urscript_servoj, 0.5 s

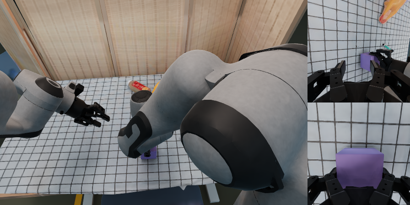R joints 55 9 -20 -148 9 156 73, 365 -6 62, -2 1 -100, -100 2 2, 67. L joints 3 -7 2 -145 -47 125 -8, 433 173 192, 1 -61 -80, 0 -80 61, 48. Camera -49 -26 826, 66 -3 -75, -8 -100 -3
servoj([0.9551, 0.1526, -0.3435, -2.5917, 0.1601, 2.7205, 1.2762]) # right
rq_move(55) # right
servoj([0.0556, -0.1201, 0.0328, -2.5316, -0.8194, 2.1741, -0.1342]) # left
rq_move(111) # left

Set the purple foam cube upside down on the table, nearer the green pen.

servoj([0.9549, 0.1934, -0.3408, -2.5761, 0.1565, 2.7502, 1.2654]) # right
rq_move(174) # right
servoj([0.0719, -0.1311, 0.0142, -2.5438, -0.7934, 2.1809, -0.1575]) # left
